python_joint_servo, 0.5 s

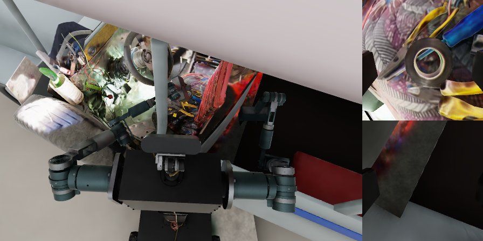R joints -70 74 100 -112 18 133 -5, 433 -406 137, 3 2 -100, 4 -100 -2, 80. L joints -135 -108 147 -49 -16 55 16, 673 -44 95, 47 -35 -81, -87 -35 -35, 80. Camera -170 -35 1263, 47 2 -88, 5 -100 1
right.servo_j([-1.214, 1.291, 1.739, -1.963, 0.307, 2.321, -0.083])
right.gripper.move(0.080)
left.servo_j([-2.359, -1.892, 2.573, -0.856, -0.281, 0.960, 0.271])
left.gripper.move(0.080)

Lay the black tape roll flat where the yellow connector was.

left.servo_j([-2.346, -1.917, 2.571, -0.750, -0.256, 0.866, 0.248])
